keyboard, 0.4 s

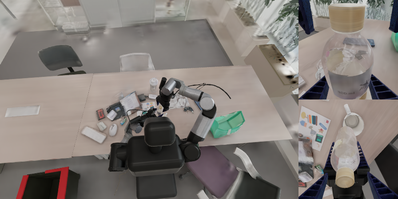R 86 1035 467, -11 99 -8, 57 0 -82, 71. L 93 1127 475, 80 21 56, 57 0 -82, 62. Camera 1374, -1 88 47, 100 1 0

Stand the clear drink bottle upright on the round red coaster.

R> d8 s1 L> a7 f2 s2 q1 x41
